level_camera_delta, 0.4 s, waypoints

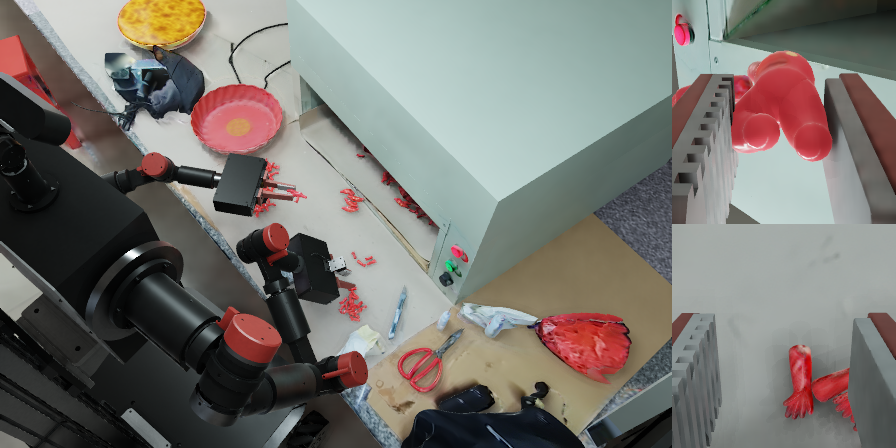R 29 1196 608, 67 72 15, 22 0 -97, 27. L -107 1091 779, 98 3 -18, 18 0 98, 18. Camera 1248, 0 84 54, 100 0 0

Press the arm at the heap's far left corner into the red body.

R501502499500499500495 L500500499521500496495
